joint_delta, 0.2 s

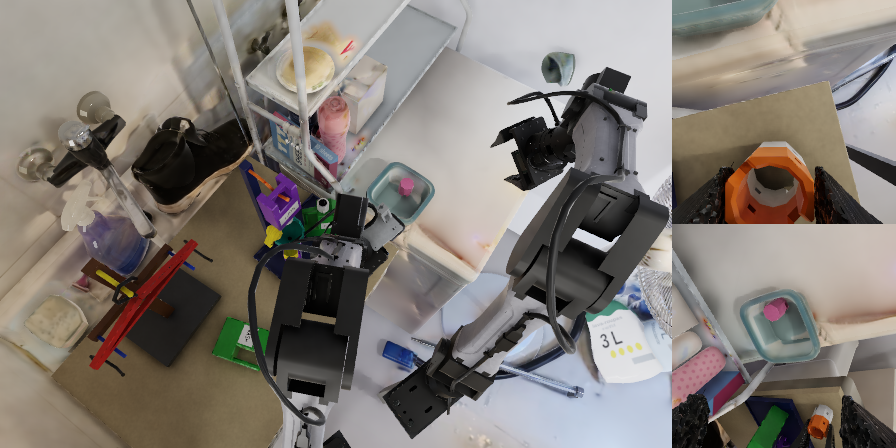R joints -64 108 86 -58 -24 36, 233 -468 290, 43 4 -90, -89 15 -42, 65. L joints -46 129 69 -6 17 35, 281 -212 110, 6 -49 -87, -100 -9 -2, 40. Camera 71 30 987, 32 -23 -92, -58 -81 0

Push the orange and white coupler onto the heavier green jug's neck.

R500501500500500500501 L501501502504501490460
